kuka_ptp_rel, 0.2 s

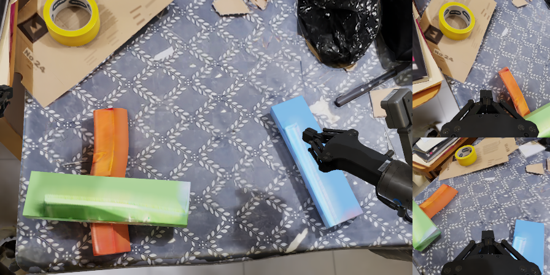R joints -8 32 22 -121 22 58 56, 402 -233 181, 61 65 -46, 61 -75 -25, 0. L joints -15 56 4 -112 -84 67 8, 478 241 189, 57 -46 -68, -42 -88 24, 0. Camera 160 -1 883, 32 -9 -94, -4 -100 8

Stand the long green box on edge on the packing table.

R: PTP_REL {A1 0.99, A2 3.47, A3 -4.42, A4 2.05, A5 2.93, A6 0.37, A7 1.70}
L: PTP_REL {A1 -4.17, A2 7.35, A3 7.11, A4 3.72, A5 -2.87, A6 0.31, A7 -8.39}
